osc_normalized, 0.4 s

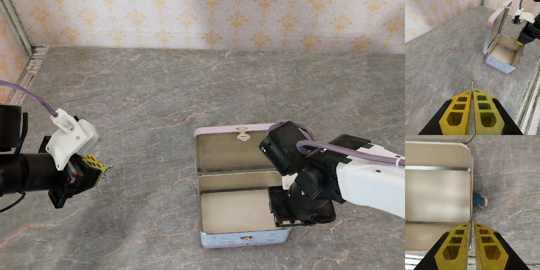R 217 -150 59, 18 4 -98, 16 -99 -1, 5. L 232 195 170, 51 -60 -62, -76 -65 0, 0. Camera -98 -19 697, 62 6 -78, 7 -100 -2

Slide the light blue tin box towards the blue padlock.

[0.000, -0.001, -0.001, -0.002, -0.007, 0.005, 1.00, 0.000, 0.000, 0.000, 0.000, 0.000, 0.000, 1.00]
